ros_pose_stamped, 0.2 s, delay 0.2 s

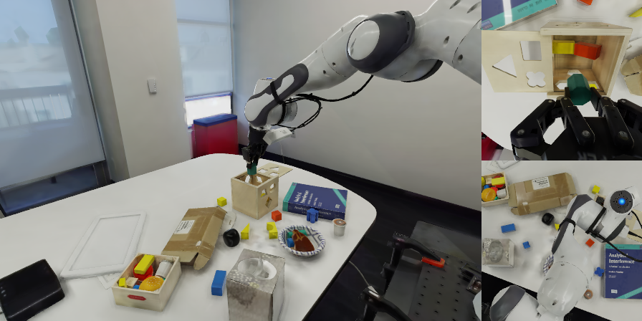R 768 -276 189, 22 -1 -97, 3 100 0, 37. Camera 153 509 597, 61 -71 -36, -76 -64 -3
pose: {position: {x: 0.7677, y: -0.2763, z: 0.1888}, orientation: {x: 0.016, y: 0.994, z: -0.002, w: 0.112}}
gripper: {position: 0.0368}

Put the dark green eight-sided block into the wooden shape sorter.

pose: {position: {x: 0.7776, y: -0.2679, z: 0.1889}, orientation: {x: 0.015, y: 0.993, z: -0.001, w: 0.118}}
gripper: {position: 0.0000}
